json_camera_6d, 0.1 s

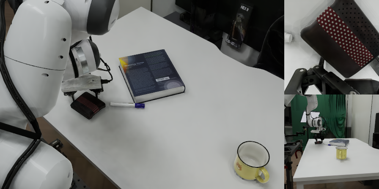R -218 20 1278, 3 70 72, -99 11 -7, 80. Camera 938, 0 -69 -72
{"arm": {"position": [-0.218, 0.020, 1.278], "rotation": [0.131, 0.708, -0.694, -0.991, 0.113, -0.071], "gripper": 0.080}}

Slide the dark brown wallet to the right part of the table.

{"arm": {"position": [-0.218, 0.048, 1.236], "rotation": [0.260, 0.688, -0.677, -0.966, 0.192, -0.175], "gripper": 0.080}}
